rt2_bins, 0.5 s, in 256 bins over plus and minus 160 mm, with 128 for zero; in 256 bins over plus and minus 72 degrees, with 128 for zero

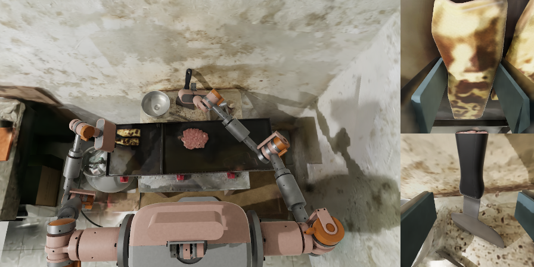R 710 14 181, 69 24 -68, 6 -96 -27, 60. L 458 374 115, 5 -36 -93, 100 0 5, 36. Camera 53 -39 1324, 34 0 -94, -3 -100 -1

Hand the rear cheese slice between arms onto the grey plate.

0 128 126 125 128 128 128 60 127 129 117 128 129 128 101
